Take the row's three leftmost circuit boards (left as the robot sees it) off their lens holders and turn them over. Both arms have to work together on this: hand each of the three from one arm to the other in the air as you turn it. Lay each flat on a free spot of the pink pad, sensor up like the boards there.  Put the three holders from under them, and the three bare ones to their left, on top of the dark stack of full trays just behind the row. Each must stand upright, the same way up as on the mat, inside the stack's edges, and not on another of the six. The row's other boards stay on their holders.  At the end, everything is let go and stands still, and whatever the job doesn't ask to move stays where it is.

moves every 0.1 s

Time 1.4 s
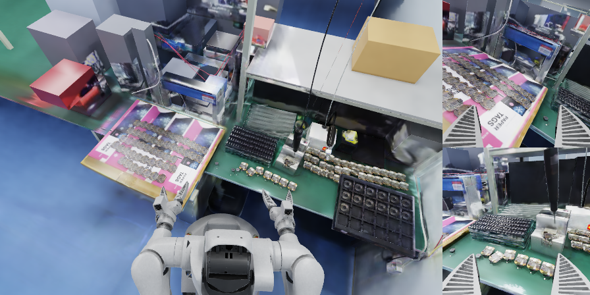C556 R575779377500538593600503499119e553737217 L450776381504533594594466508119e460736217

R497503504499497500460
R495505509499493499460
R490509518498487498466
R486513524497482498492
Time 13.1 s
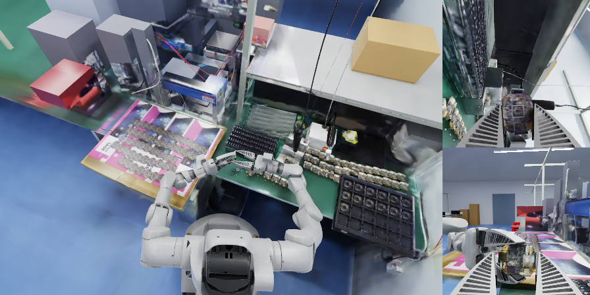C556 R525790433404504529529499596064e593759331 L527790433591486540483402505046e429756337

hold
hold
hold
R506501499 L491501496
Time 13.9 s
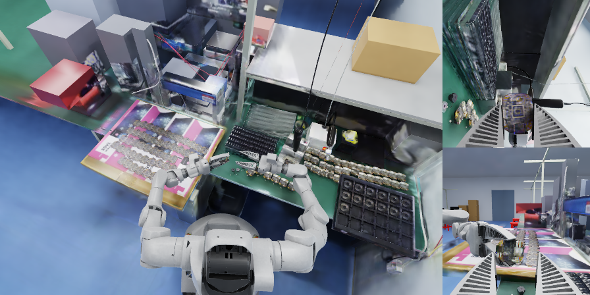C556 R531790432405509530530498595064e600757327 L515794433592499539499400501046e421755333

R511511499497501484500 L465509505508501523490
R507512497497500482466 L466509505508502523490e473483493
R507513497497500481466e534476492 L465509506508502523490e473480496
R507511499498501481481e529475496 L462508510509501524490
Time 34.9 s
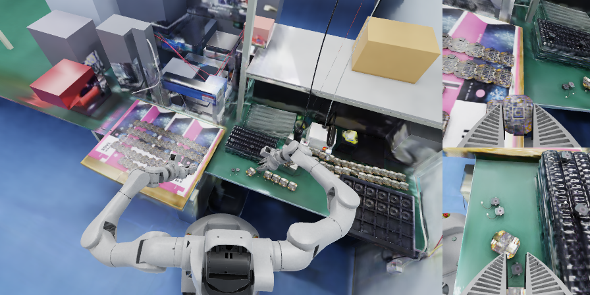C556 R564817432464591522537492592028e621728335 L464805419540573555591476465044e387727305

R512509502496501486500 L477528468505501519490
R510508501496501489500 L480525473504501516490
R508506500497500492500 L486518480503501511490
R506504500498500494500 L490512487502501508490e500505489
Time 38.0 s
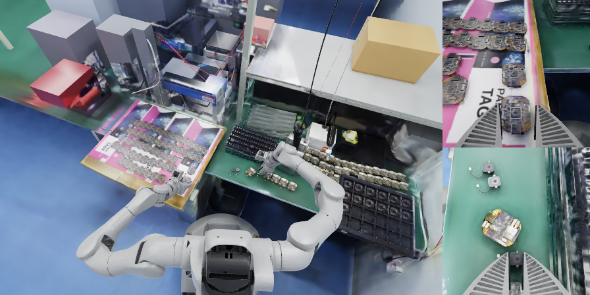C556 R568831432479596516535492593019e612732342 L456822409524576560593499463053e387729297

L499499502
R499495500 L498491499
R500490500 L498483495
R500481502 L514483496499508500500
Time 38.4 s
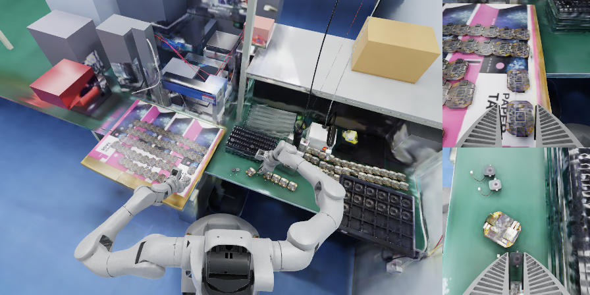C556 R567828432479596516535492594019e613730342 L456817409525576560593499463053e386728298

R500474504500502500490 L528489499498515501500
R496467512501506500490 L536492512500520502500e504499532
R492463519501510500490 L538496523501522503500e508506540
R489462524500512500490 L542496526501522502477
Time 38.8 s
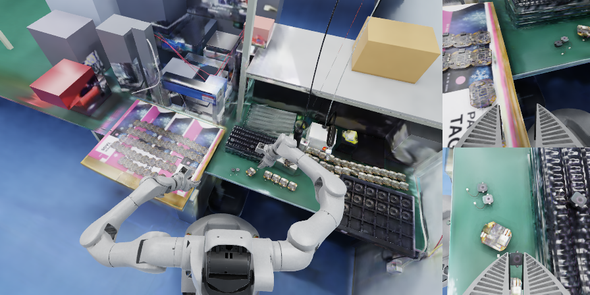C556 R566817436481597518543492590019e611726346 L471818410539579548578500438047e388727310

R489461526500513500490 L542491531501522501477
R489463528501513501490e474491521 L542492530501522501490
R489465529501513501490e471490521 L542491531502522501500
R495480529500512500490 L544491530501522500500
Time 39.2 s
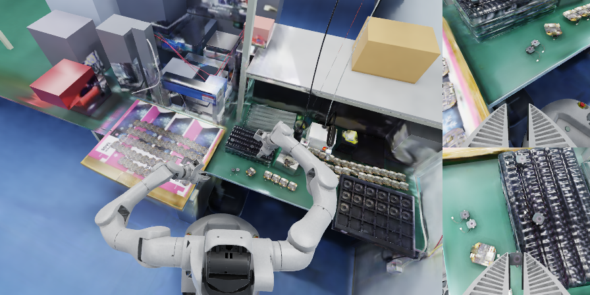C556 R563804447485596521559492581019e601722354 L488821418550580532555499416029e396728329

R498487532500510500490 L546490531501522500500
R501496529500506500490 L547491531502522500500
R502502524500503500490 L548491529502523500500
R502504517 L547493527501522500500
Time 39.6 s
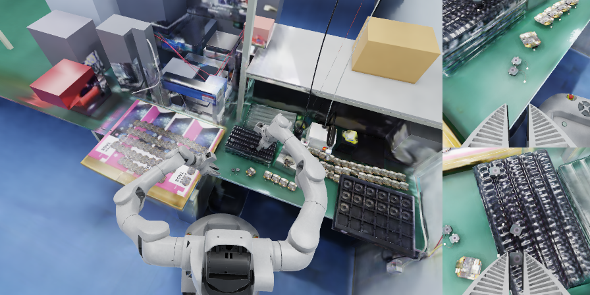C556 R565803457486597522565492576019e590720360 L505821426557581515526499403029e411726348

R501504512500501500490 L548493526501522500500
R500502506 L543495522501520501500
L538495519501517501500
L528496513500512500500
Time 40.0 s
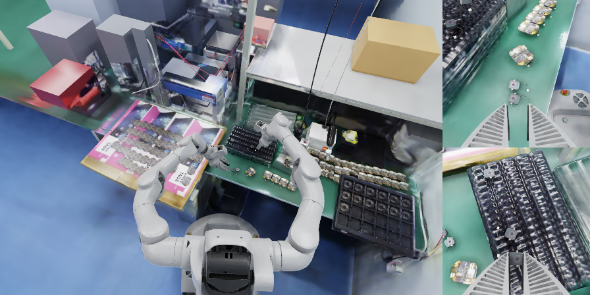C556 R565804460486596522566492575019e586719361 L519821433558582500501499400029e431721362

L521497509500509500500
L511499504501505500500
L506498501
hold
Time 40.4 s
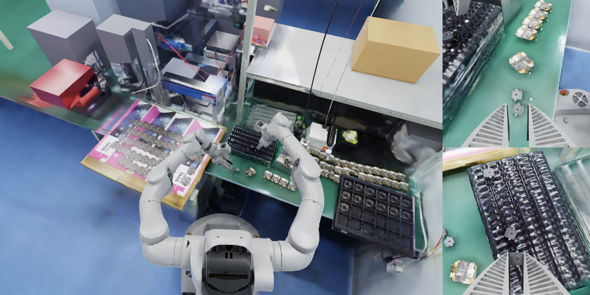C556 R565804460486597522566492575019e586719361 L523820435558582497496499400029e440719365

hold
hold
hold
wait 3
R500505500 L502509499
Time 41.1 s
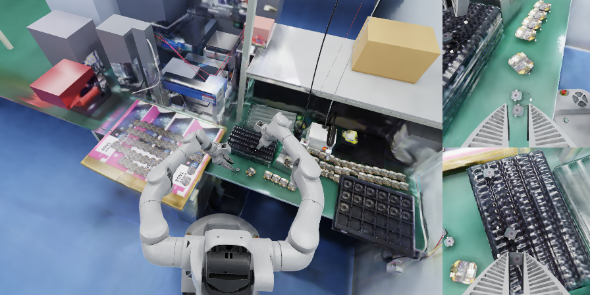C556 R565804460486597522565492575019e586720361 L523821435558582497495500400029e440719365

R501509500 L505517499
R501513499501501500490 L506521498
R500515499 L506521498
R499513497 L505518499e521501503
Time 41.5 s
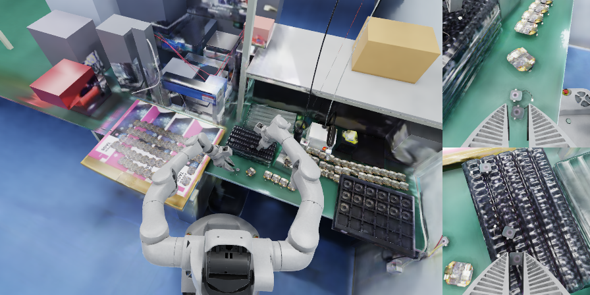C556 R566808460487596524566490575019e587722361 L525828434558582497495500400029e445721365

R498510498 L504515499e521499503
R497505499 L502503503
R497503499 L501498503
R497501500 L501498502
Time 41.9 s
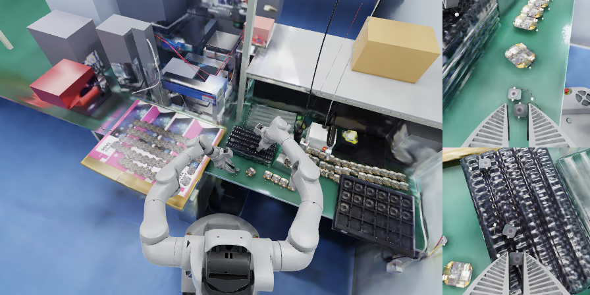C556 R566809460487596523566490575019e586723360 L526831434557582497495500400029e449721366

R497501500
R497501500500500502514 L500499501499500500480
R499501500500500501512 L500500500499500500480
R501501499499500500509 L501499500500500500491e500503499
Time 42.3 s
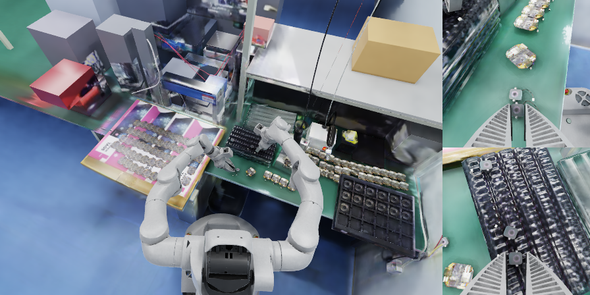C556 R565810460486596523566492575028e586723360 L526830435558582497495500400019e450720366

L500500500500500500491
L499502498499500500491
hold
R501493500 L500491500
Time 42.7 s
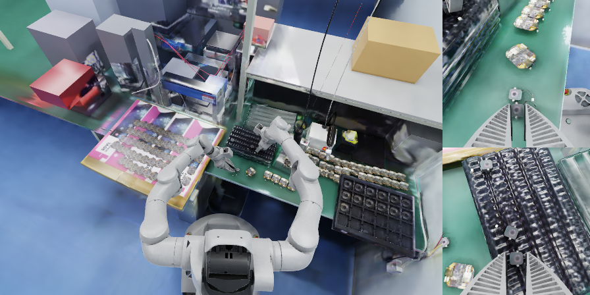C556 R565809459486596523566492575028e586722360 L526830434558582496495499400019e449720366

R502487499 L500482501
R501478493 L501470512500493500490
R500472486 L503462521500487500490
R492480472497502499500 L504461531500482500490
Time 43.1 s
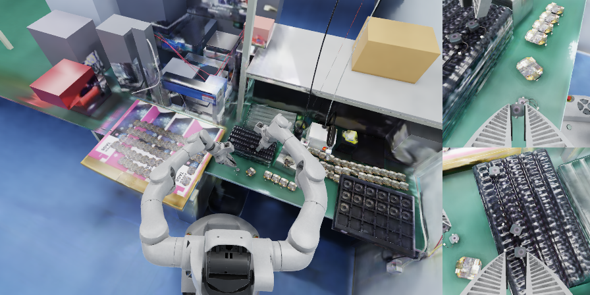C556 R564802455487597522566492575029e591720360 L527819439557582503507499400019e443718366

R487490461494503497500 L505464537500479500490
R485511459492503496539 L507469538501478500490
R485525463491503495539 L509473537501478500490
R485536467490503495523 L509480535500478500490
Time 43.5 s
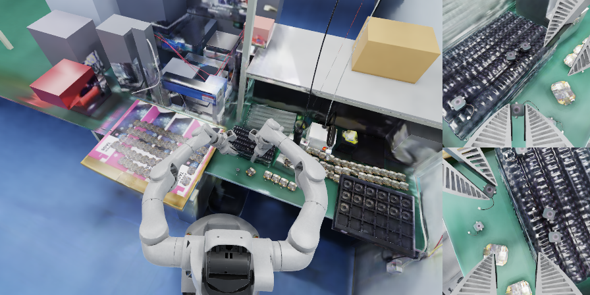C556 R558808440493599511568497573064e590720360 L530808455553582521537500407019e444714367

R489532475491503495505 L509484534499479499490
R491525482493503496500 L506490529499481499490
R491522484494502496500 L506493525499484500490
R493516489496501497500 L505497517499489500490
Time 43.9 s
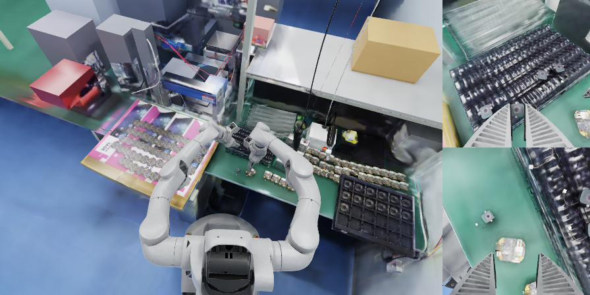C556 R555818432499600502570499571066e582721362 L532804466547582533558500419019e453712368

R494511491497501498500 L506496512500492499490
R497507493 L503498506500495499490
R499504496
R500502498 L499502499
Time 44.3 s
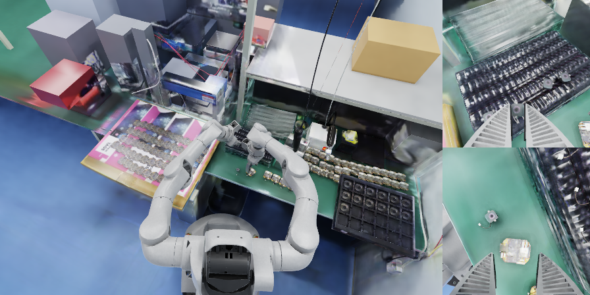C556 R554820431500600500571500571066e579721362 L533803468545581536562500422019e456711369

R501502498 L499501499
R501502498 L499501499
hold
hold
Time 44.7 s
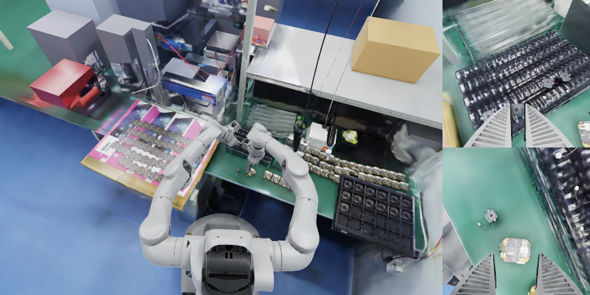C556 R554820431500600500571500571066e579721362 L533803468546581536563499422019e456711368

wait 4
R499500499500503500500 L499503501
R499501499500506500500 L499506501
R501508505501506500500 L500509501
R500518505501505500500 L501510500
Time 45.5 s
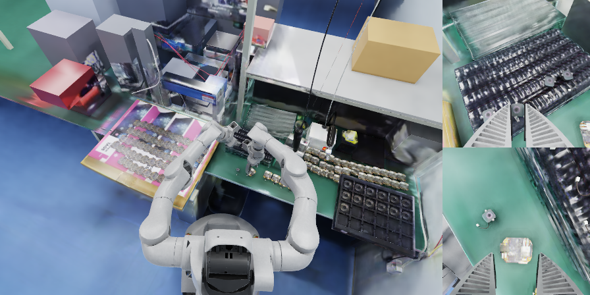C556 R554823430500600499576500565066e577721362 L533806468545581536563499422019e457712368

R498522502501503500500 L500510500
R497519501 L500510500
R498515501 L500508500e507499500
R498512502e497499500 L500506500e507498500
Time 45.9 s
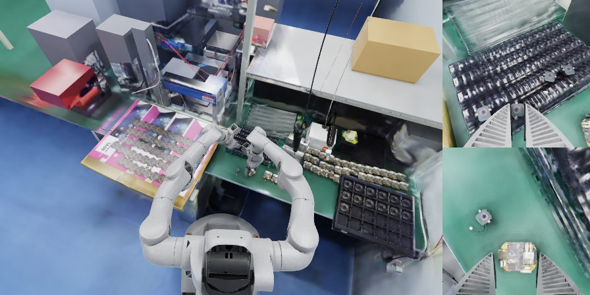C556 R554831429500600498577501564066e575725361 L533810467545582535563499422019e458712368

R499506503e498496501 L499500503
R499496509 L499499503
R499496507 L500499502
R500497505
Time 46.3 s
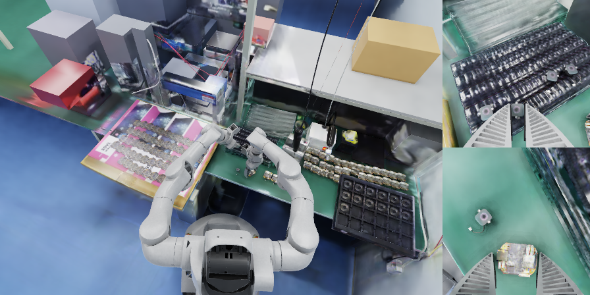C556 R553832429500600499577501564066e574725362 L532810468545582536563499422019e458712368

R500497505501500500478 L502499501500501500514
R500498503501500500478 L502499501500501500512
R500499502500500500488 L501498501500500500510
R499499500500500501488
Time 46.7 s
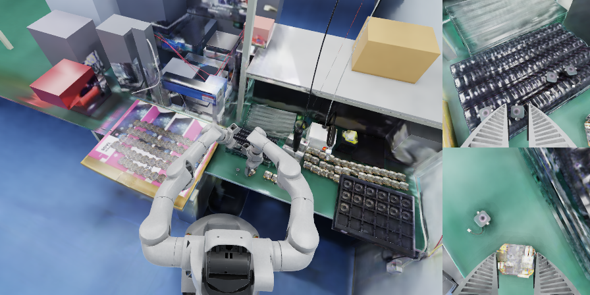C556 R554832430500600499577500564057e574725362 L533810468545582536563499422029e459711368

R500499501500500500488
hold
R500491500 L498490497
R501482500 L496481495
